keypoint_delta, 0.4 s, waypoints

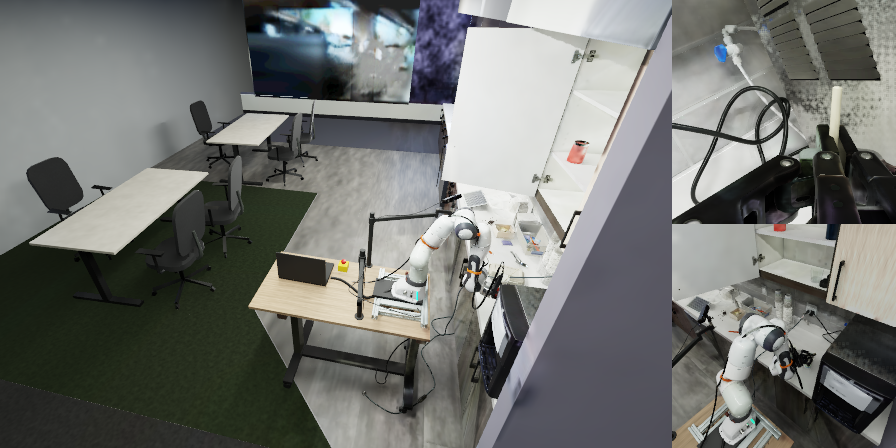R 1072 1436 1387, 78 -3 -63, -56 42 -71, 5. Camera 1646, 0 54 84, 100 0 0

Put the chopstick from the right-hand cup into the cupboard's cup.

R507520494496499493501495500
